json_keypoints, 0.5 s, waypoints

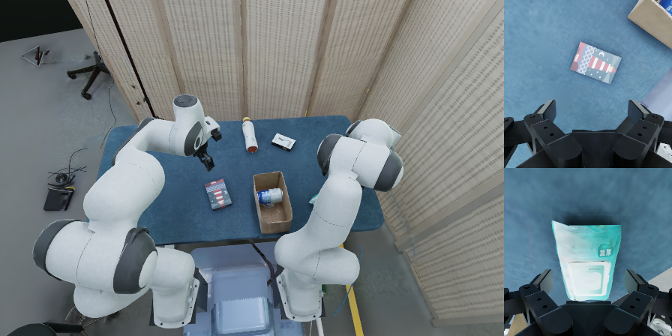R 392 -507 83, -27 41 -87, -84 -54 0, 85. L 398 126 303, 0 0 -100, -78 -63 0, 85. Camera -197 -32 1198, 53 -4 -85, -4 -100 1
{"right": {"points": [424.8, -556.3, 187.8, 436.5, -478.3, 83.3, 348.1, -534.9, 83.7]}, "left": {"points": [398.1, 126.5, 422.5, 357.5, 93.3, 302.5, 439.4, 158.9, 302.5]}}

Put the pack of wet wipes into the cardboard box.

{"right": {"points": [425.4, -552.0, 146.2, 437.2, -474.1, 41.6, 348.9, -530.8, 42.0]}, "left": {"points": [398.1, 127.4, 422.3, 357.5, 94.1, 302.3, 439.3, 159.8, 302.3]}}
